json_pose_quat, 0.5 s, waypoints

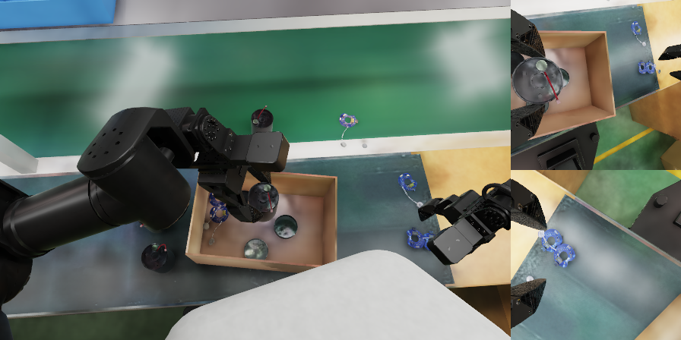R 277 -376 115, 1 0 -100, 84 54 1, 65. L 341 0 235, -15 -46 -88, -95 30 0, 58. Camera 148 28 861, 38 -2 -93, -7 -100 0
{"right": {"position": [0.277, -0.376, 0.115], "rotation": [0.005, 0.481, 0.877, 0.001], "gripper": 0.065}, "left": {"position": [0.341, 0.000, 0.235], "rotation": [0.201, 0.572, -0.781, 0.148], "gripper": 0.058}}

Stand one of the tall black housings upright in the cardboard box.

{"right": {"position": [0.272, -0.421, 0.082], "rotation": [0.002, 0.550, 0.835, -0.002], "gripper": 0.064}, "left": {"position": [0.341, 0.000, 0.234], "gripper": 0.051}}
